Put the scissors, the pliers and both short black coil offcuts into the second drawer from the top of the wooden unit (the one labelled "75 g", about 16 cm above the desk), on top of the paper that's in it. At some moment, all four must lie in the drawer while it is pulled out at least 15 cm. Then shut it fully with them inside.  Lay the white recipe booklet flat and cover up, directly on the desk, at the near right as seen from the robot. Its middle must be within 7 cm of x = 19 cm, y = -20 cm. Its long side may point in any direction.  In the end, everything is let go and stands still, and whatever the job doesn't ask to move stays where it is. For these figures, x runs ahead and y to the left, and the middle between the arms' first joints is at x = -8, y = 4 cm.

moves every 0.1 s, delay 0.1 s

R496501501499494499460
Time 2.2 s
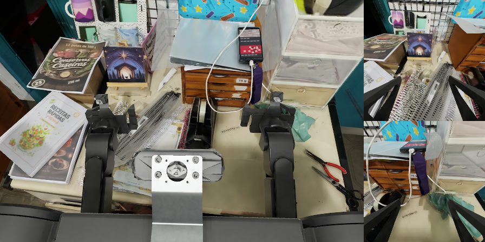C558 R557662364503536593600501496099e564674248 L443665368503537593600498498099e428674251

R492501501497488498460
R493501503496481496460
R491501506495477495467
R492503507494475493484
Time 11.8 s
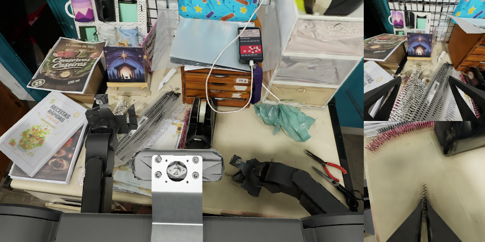C558 R536708321448581527546500589007e612649253 L443665368503537593600498498099e428674251

hold
hold
hold
R500500500500501500539
R499499500500501500539
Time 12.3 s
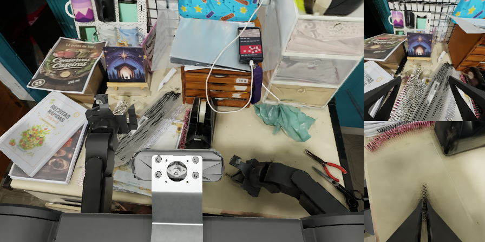C558 R536708321448581527546500589012e612649253 L443665368503537593600498498099e428674251

R499488500500500500527
R499477500501500500507
R497461511506500498500
R497453521511499493500
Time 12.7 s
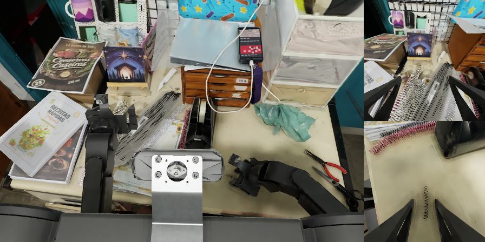C558 R535705321449582527546499589044e611649254 L443665368503537593600498498099e428674251

R495448533517498489500
R493444544522498487500
R488445544522498488500
R482447541521498489500
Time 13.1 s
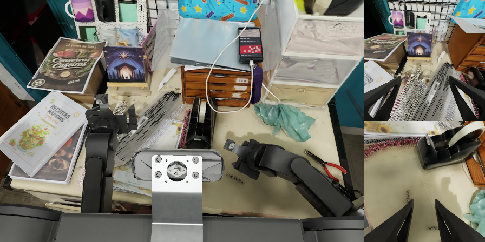C558 R537688334466583544543472586044e611649261 L443665368503537593600498498099e428674251

R481449540521498488500
R483450541522498487500
R481460544523497485500
R481470547523497484500
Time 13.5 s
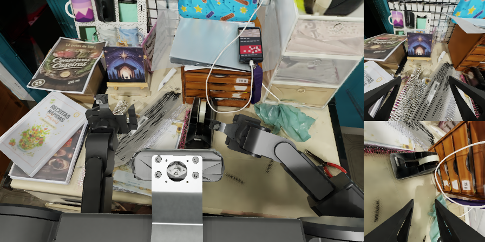C558 R533671352484572567532440573044e604651275 L443665368503537593600498498099e428674251

R478487548522498484500
R481502551521500483500
R482514545516500485500
R486515544514500486500
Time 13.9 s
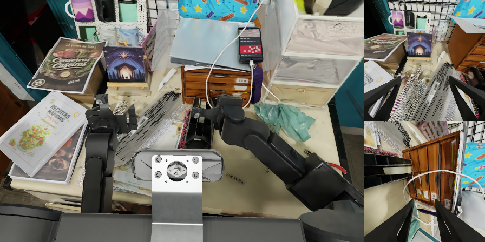C558 R526664372498549587511413548044e594652290 L443665368503537593600498498099e428674251

R495513537508500491500
R500512531503500495500
R504508525
R504506523
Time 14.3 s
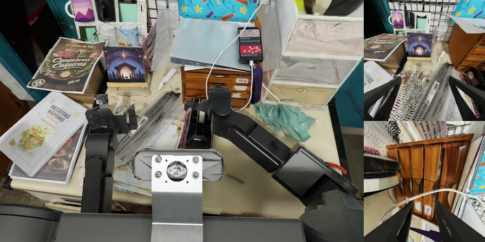C558 R524669385502539592501408539044e588651297 L443665368503537593600498498099e428674251

R502502514
R502499507
R500498502
R500497502
